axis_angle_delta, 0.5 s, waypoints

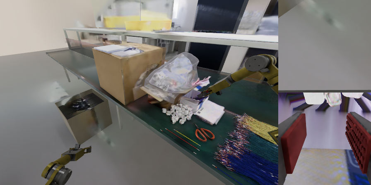R 708 -429 104, 51 32 -80, -62 78 -8, 37. L 569 423 -274, 74 1 -67, 2 -100 1, 83. Base. Camera 52 -2 533, 85 0 -53, 0 -100 -1

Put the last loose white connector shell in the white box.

right position: -0.7 -0.7 2.4; rotation: 0.67 -0.74 0.00 8.2; gripper: 6.1
left position: 0.0 0.0 0.0
base: 0.0 0.0 0.0
